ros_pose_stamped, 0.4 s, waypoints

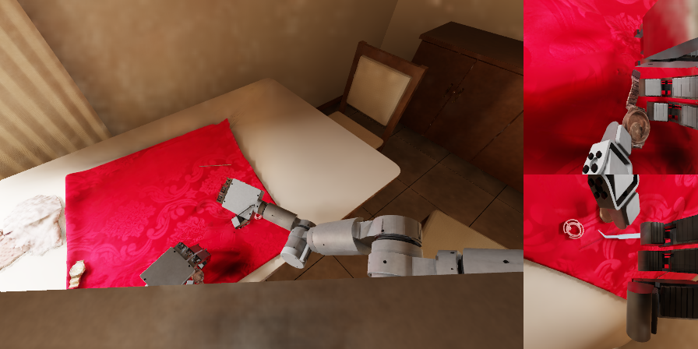R 477 83 80, 35 -4 -94, -81 -52 -28, 13, tips -60 -79 125, -61 -96 120, -36 -112 119, -6 -90 64. L 262 220 24, -1 -7 -100, 97 -25 1, 30, tips -56 89 122, -63 133 123, -33 140 123, -11 105 32. Base. Camera 55 3 776, 62 -1 -78, -3 -100 -2
right_pose: {position: {x: 0.4770, y: 0.0828, z: 0.0803}, orientation: {x: -0.857, y: 0.483, z: -0.164, w: 0.069}}
right_gripper: {position: 0.0126}
right_thumb: {thumb_x: -0.0602, thumb_y: -0.0793, thumb_z: 0.1248}
right_index: {index_x: -0.0605, index_y: -0.0962, index_z: 0.1204}
right_middle: {middle_x: -0.0362, middle_y: -0.1118, middle_z: 0.1193}
right_ring: {ring_x: -0.0057, ring_y: -0.0902, ring_z: 0.0637}
left_pose: {position: {x: 0.2622, y: 0.2200, z: 0.0240}, orientation: {x: 0.789, y: 0.613, z: -0.026, w: 0.027}}
left_gripper: {position: 0.0298}
left_thumb: {thumb_x: -0.0564, thumb_y: 0.0889, thumb_z: 0.1221}
left_index: {index_x: -0.0634, index_y: 0.1325, index_z: 0.1234}
left_middle: {middle_x: -0.0335, middle_y: 0.1399, middle_z: 0.1226}
left_ring: {ring_x: -0.0111, ring_y: 0.1050, ring_z: 0.0324}
base: {forward: 0.0000, left: 0.0000, turn_left: 0.000}

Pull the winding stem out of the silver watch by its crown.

right_pose: {position: {x: 0.4768, y: 0.0828, z: 0.0801}, orientation: {x: -0.857, y: 0.483, z: -0.164, w: 0.069}}
right_gripper: {position: 0.0152}
right_thumb: {thumb_x: -0.0602, thumb_y: -0.0796, thumb_z: 0.1245}
right_index: {index_x: -0.0604, index_y: -0.0958, index_z: 0.1201}
right_middle: {middle_x: -0.0361, middle_y: -0.1115, middle_z: 0.1190}
right_ring: {ring_x: -0.0057, ring_y: -0.0902, ring_z: 0.0639}
left_pose: {position: {x: 0.2643, y: 0.2161, z: 0.0229}, orientation: {x: 0.789, y: 0.613, z: -0.030, w: 0.029}}
left_gripper: {position: 0.0283}
left_thumb: {thumb_x: -0.0563, thumb_y: 0.0886, thumb_z: 0.1225}
left_index: {index_x: -0.0633, index_y: 0.1324, index_z: 0.1233}
left_middle: {middle_x: -0.0334, middle_y: 0.1397, middle_z: 0.1225}
left_ring: {ring_x: -0.0112, ring_y: 0.1050, ring_z: 0.0323}
base: {forward: 0.0000, left: -0.0001, turn_left: 0.000}
